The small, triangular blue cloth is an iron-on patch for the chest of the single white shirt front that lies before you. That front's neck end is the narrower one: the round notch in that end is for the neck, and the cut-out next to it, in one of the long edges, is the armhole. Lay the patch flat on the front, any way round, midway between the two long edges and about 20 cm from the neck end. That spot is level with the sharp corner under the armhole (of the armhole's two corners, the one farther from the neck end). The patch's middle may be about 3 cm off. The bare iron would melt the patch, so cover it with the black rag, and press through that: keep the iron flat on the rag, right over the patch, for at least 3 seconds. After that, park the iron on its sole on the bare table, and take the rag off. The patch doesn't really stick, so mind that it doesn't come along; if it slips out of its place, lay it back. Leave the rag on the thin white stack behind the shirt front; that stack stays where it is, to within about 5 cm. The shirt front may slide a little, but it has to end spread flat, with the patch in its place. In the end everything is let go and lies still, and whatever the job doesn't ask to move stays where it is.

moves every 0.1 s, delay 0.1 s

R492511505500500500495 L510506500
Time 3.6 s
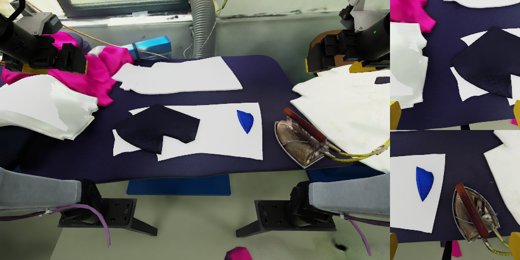C553 R582559339500588547600501499093 L415560344502588547600500496093

R484521510501500500495 L521512501499501500500
R471539519502500500487 L539521501498502500491
R464545526505502499489 L550523502499502501491
R461548534508503499483 L557525503500500502489
R461548540511505499489 L558527505501498502494
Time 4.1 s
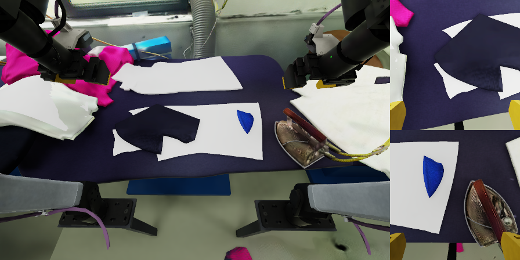C553 R571575342496591541600502505076 L430570344506592539599499487083

R461548544512507499484 L558528507501496501491
R459550547512507500489 L558530509501495501493
R459554549511507500483 L559533512500495501490
R460555548511507501489 L561536512500495501493
R472550546511507501493 L562536512500495501491
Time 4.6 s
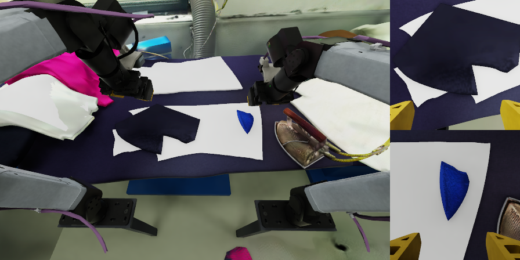C553 R552603354498590543600500506047 L460585344506594533598501480067

R482544543511506501500 L563536511500496500494
R493532537510506501500 L564536511500497500490
R496524530509504501500 L565534511500497500493
R498511522508503501500 L565530513501498499490
R499504514506502500500 L565526515502499498494
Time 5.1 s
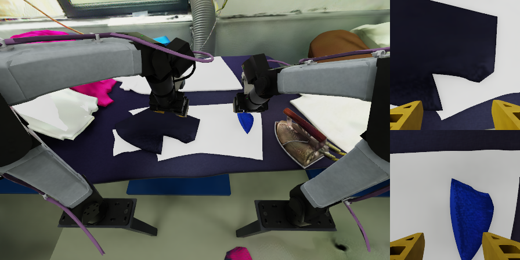C553 R547618364499588548600500502045 L485604344503597526597503476052

R501501509504502500500 L547528516503498497500
R502502506503502500500 L531532516503497498500
R502503504502502499500 L515529514503497499500
R502503503 L508526511503497499500
R502504502 L503519507502498500500
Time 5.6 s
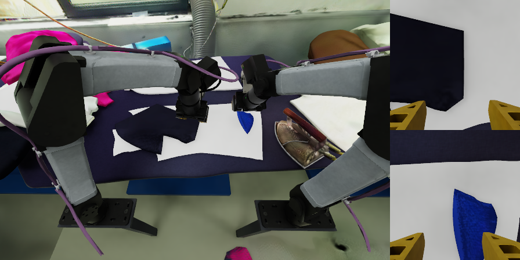C553 R546617366498586551600501502045 L498615348506596526597501476049

R502503501 L500511504
R502503500 L500506504
L498505502
L497505501501498502500
L496506501500498503500
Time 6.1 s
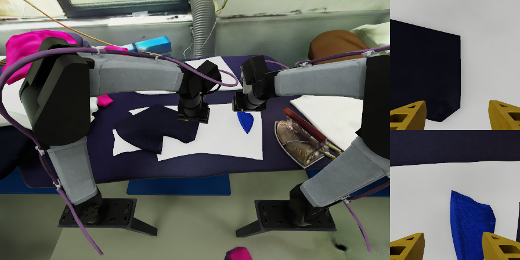C553 R547618367500586552600500500045 L499618349507596528597499477049

L496505501500498503500
L497504501
L498502500
hold
hold
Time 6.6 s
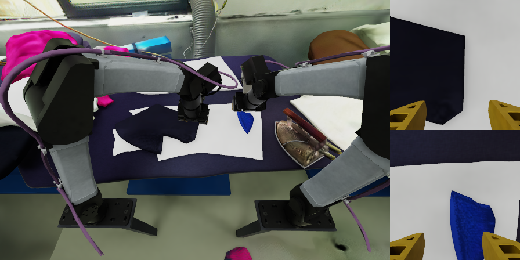C553 R547618367500586552600500500045 L498619350505596528598501479049

hold
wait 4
R499509507 L503509504500502500500
R499518515 L505520509
R499527523 L507529512500503500500
R498526530 L509532516501504499500
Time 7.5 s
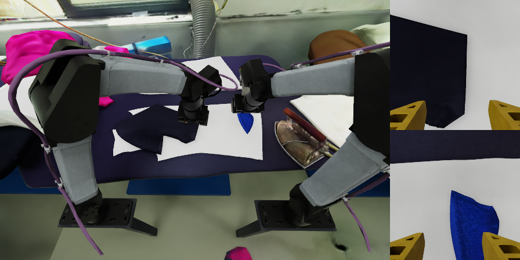C553 R547626368501588548600499500045 L498624350502596527598503479049

R497516530504500502500 L509526514502504498500
R495506529507499502500 L507520512502504497500
R493499524508499503500 L504515509502503497500
R494499520507498503500 L502514506502503497500
R495501515505498502500 L500516504501502497500
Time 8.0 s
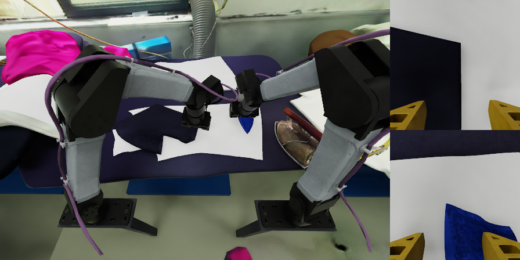C553 R547634372502588548600499498045 L501632352503596527597503476049

R496505510504498502500 L500517503501502498500
R497509506502498501500 L500517503
R498513502 L500517502
R498513498 L500516502
R499512496 L500515502
